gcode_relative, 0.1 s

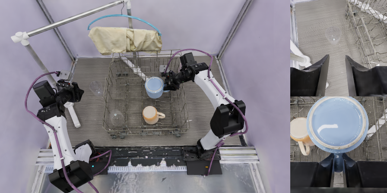R 324 -108 210, 9 79 -61, 100 -7 5, 15. L 278 345 269, 88 -22 -43, -23 -97 1, 37. Camera -161 -8 953, 50 1 -87, -1 -100 -2

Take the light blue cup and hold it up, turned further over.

T1 G91 G1 X0.4 Y0.0 Z0.2 A0.2 B0.1 C0.1 S0.0
T2 G91 G1 X0.0 Y0.0 Z0.0 A0.0 B0.0 C0.0 S37.4
